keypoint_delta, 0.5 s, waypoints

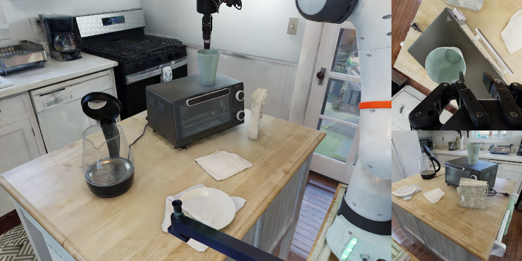R 43 233 1085, 1 99 13, -9 13 -99, 40. Camera 611, 0 48 88, 100 0 0

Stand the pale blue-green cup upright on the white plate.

R505559520500501502501501492
